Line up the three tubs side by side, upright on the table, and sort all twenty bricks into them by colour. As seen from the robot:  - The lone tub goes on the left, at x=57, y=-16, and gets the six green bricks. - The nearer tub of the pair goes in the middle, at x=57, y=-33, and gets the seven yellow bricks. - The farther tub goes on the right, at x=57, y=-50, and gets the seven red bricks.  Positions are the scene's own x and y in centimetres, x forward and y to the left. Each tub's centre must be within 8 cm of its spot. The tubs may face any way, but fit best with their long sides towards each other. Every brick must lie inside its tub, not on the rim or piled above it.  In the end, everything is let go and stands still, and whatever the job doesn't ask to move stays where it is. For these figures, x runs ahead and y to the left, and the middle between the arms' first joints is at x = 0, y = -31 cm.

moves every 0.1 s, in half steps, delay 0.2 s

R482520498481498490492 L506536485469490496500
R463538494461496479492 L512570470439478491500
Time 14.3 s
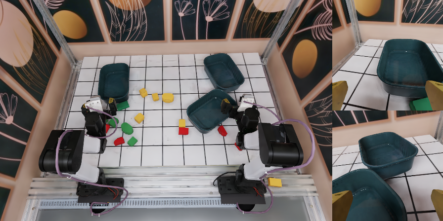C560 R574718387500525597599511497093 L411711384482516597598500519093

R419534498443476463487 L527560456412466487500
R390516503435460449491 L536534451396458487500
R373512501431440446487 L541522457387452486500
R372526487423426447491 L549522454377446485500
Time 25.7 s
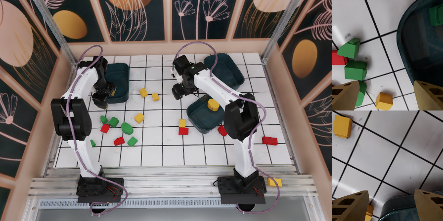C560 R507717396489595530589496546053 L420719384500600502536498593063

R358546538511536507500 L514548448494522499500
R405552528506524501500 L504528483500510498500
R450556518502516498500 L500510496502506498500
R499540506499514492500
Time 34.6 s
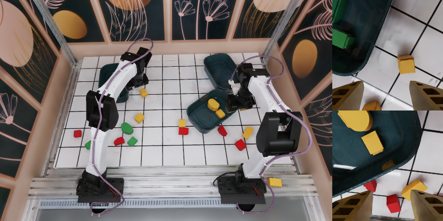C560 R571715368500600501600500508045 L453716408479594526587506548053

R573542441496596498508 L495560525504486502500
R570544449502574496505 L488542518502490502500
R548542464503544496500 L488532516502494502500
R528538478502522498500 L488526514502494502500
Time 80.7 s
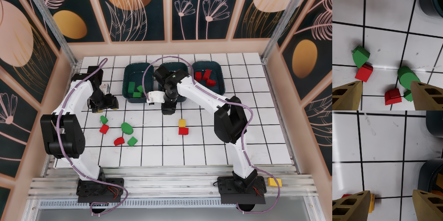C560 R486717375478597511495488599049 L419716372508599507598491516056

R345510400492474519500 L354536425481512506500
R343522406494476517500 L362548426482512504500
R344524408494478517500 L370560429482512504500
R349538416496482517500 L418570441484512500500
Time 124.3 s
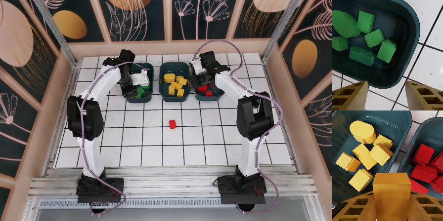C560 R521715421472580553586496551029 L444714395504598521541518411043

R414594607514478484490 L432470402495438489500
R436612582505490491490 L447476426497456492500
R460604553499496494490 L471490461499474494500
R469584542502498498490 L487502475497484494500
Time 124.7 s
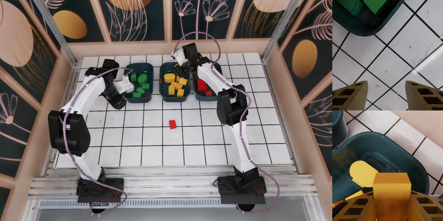C560 R507721439469575558577485562030 L432710381502598517567512427043

R477556527504498498514 L496502486500490496500
R480540521506498499511 L499500488502492496500
R497466506512504503510 L499500490502492496500
R512402497521506506500 L499500490502492496500
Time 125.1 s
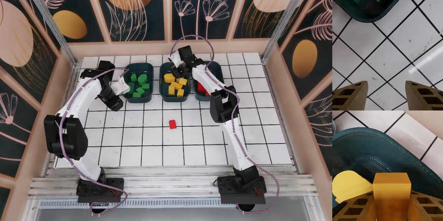C560 R504729445469576557576484563035 L430710378501599516571511431043

R519402441504512503500 L499496494503494496500
R518390403496516502500 L500492500503496496500
R508412366478526501505 L502494504
R498458333457534497505 L502498504
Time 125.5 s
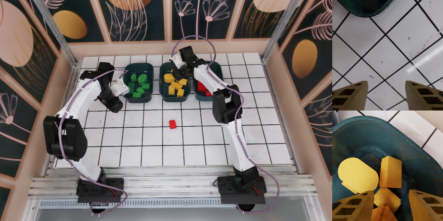C560 R507725438472579555577485562040 L429710376501599515573510433043

R486502320441542495509 L502500504
R489530312428548491506
R494546315426554485509
R496544319425558481506
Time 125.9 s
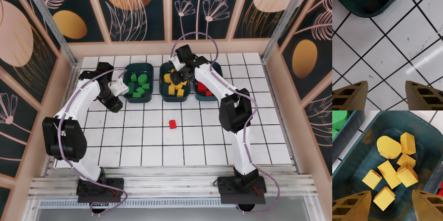C560 R505713415478587543584494554049 L430710376502599516574509433043

R487534330437556479500
R480536339445554479500
R477554348455544481500
R477564358466536484500
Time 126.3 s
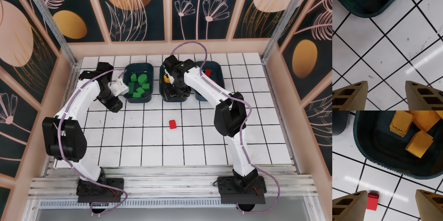C560 R500717386493599513595503532056 L430710376503599516574509433043

R493574392474524487500
R501560427485516492500
R498528470496510500500
R491508493503508506500
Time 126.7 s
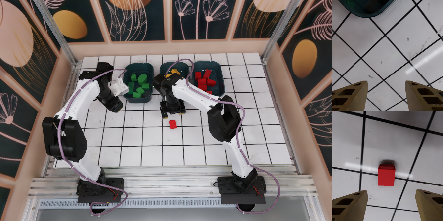C560 R499728366506600496597495523056 L430710376503599516574509433043

R488498501505506509500
R492498501505506507500
R494500499503506506500
R494502497503506506500
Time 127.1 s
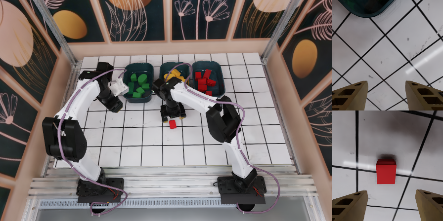C560 R499729366506600497598495521056 L430710376503599516574509433043

R494502499500504504500
R496500498
R496500500
hold
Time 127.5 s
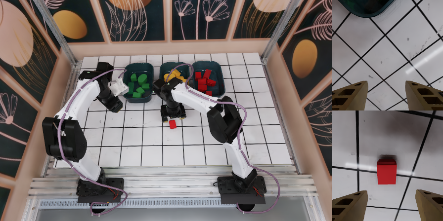C560 R499729366504600497598496519056 L430710376503599516574509433043

hold
hold
hold
hold
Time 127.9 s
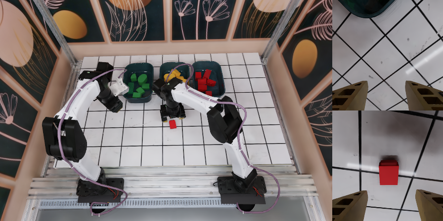C560 R498729366503600498598497518056 L430709376503599516574509433043

R491516507505502505500
R482534514509504509500
R482554514511504511500
R482562514511504511500
R485554510509502509500
R487538510509500507500
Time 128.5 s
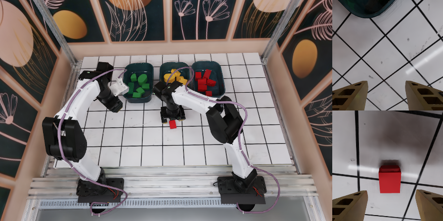C560 R498735366501600499599499517056 L430709376503599516574509433043

R487526508507500505500
R492520503
R496512500502500502460
R500508496500498500460
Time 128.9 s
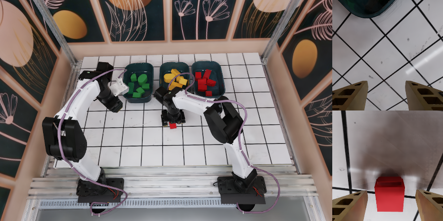C560 R498741366499600502599500516056 L430709376503599516574509433043

R501494494498498498463
R505484491496498497471
R509454489495498495471
R510422487495498495471
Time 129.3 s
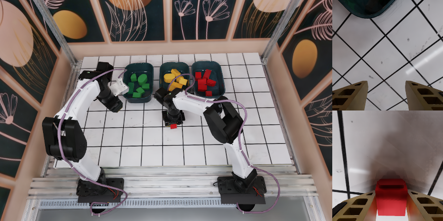C560 R498742366499600502599501516030 L430709376503599516574509433043

R502404496500498498490
R494398503502498502490
R498434498
R505468491495498495490
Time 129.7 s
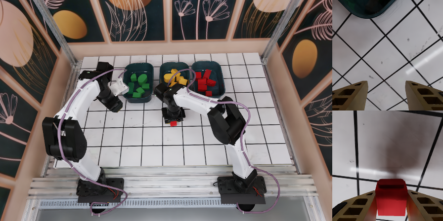C560 R498733367498600503599502516030 L430709376503599516574509433043

R510494485493498493490
R508498487493498493490
R505498491495498495490
R503498494495498495490
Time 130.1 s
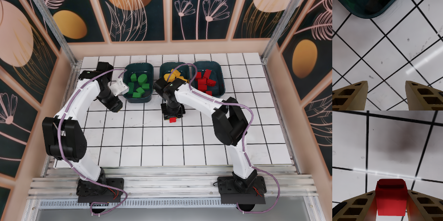C560 R497727367497600503599502516030 L430709376503599516574509433043

R502498496
hold
R502510496
R502512496
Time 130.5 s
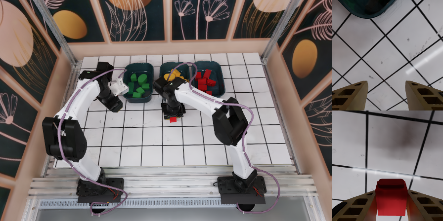C560 R498725367498600503599502516030 L430709376503599516574509433043

R500512498
R500512500
R500512500
R500512502
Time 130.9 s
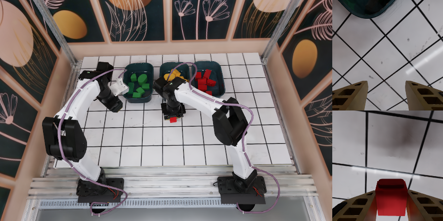C560 R498725366499600502599501516030 L430709376503599516574509433043

R500510502
R500506502
hold
hold
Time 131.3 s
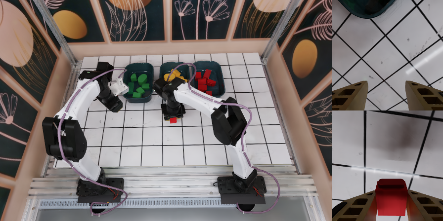C560 R498726366500600501599500516030 L430709376503599516574509433043

hold
R525494523504484500490
R550488544506470497490
R584478576512442497490
R615468603515422494490
R629458613519402492490
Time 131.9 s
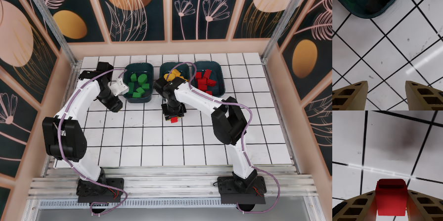C560 R500726368500600501597500526030 L430709376503599516574509433043

R625448614525388491490
R614450607523378491490
R611456601521372489490
R610458607521374489490
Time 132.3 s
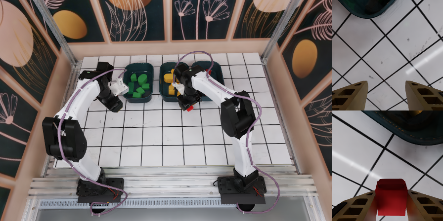C560 R521724385500600505574497567030 L430709376503599516574509433043

R612466609521378487490
R607486616523392487490
R601508617523406487490
R583540605521434489490
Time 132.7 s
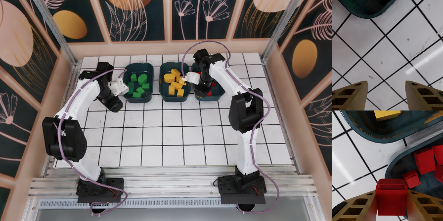C560 R536718401497599515533487593030 L430709376503599516574509433043

R564558597519454494490
R543582571512474499490
R531594559508486501490
R523580543506494503490
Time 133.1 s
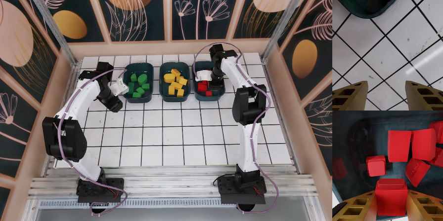C560 R551728415498598518501482598030 L430709376503599516574509433043

R520564530505498505490
R516542516503502506514
R511530509501502506512
R499454494505502505510
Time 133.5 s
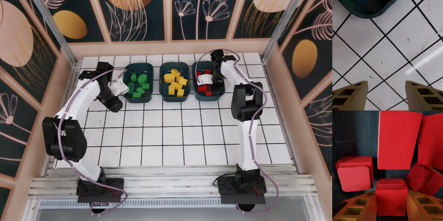C560 R554737418499598518498482598030 L430709376503599516574509433043

R490386481507502507500
R493360475509512509500
R500336470513520510500
R510352446514548516500
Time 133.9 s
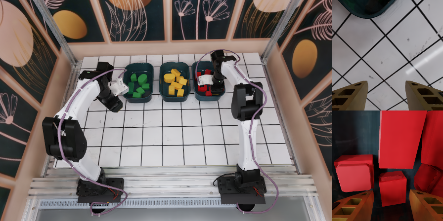C560 R554736418499599517498483599041 L430709376503599516574509433043

R517386421511570521500
R526428386501594524500
R529454372495608527500
R531456371497610525500
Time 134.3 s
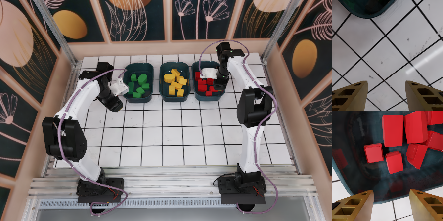C560 R556718409499598521518480596041 L430709376503599516574509433043

R531448377503606524500
R529450406506582517500
R526458428508558513500
R517474460505536509500
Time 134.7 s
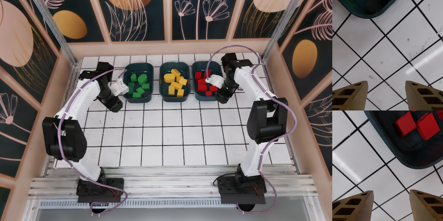C560 R559714387500599515560488579041 L430709376503599516574509433043

R511488474503524508500
R508488487503516506500
R507488489505512505500
R507486489505512505500
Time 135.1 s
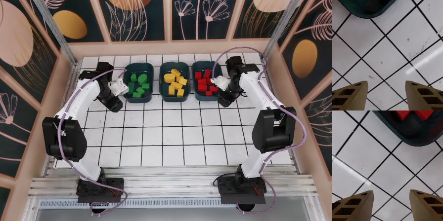C560 R561712382500599516572489569041 L430709376503599516574509433043

R507486489505510505500
R505486493505508505500
R502486498504504503500
R498494500
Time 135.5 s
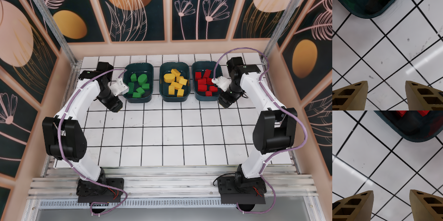C560 R562711381500599516575490566041 L430709376503599516574509433043

hold
hold
hold
hold
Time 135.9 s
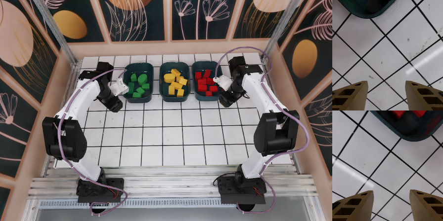C560 R562710381499598518576490564041 L430709376503599516574509433043

hold
hold
hold
hold
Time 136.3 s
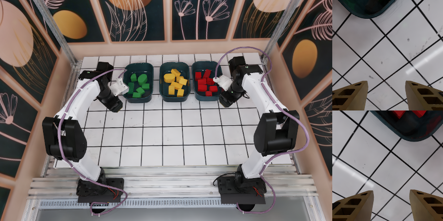C560 R562710381499598518576490564041 L430709376503599516574509433043

hold
hold
hold
hold
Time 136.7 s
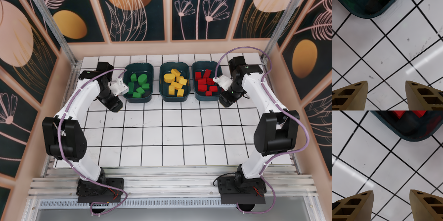C560 R562710381499598518576490564041 L430709376503599516574509433043

hold
hold
hold
hold
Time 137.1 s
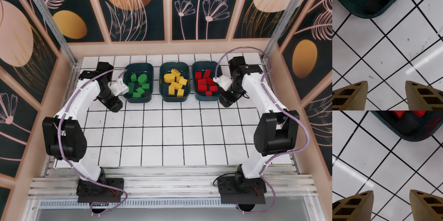C560 R562710381499598518576490564041 L430709376503599516574509433043

done
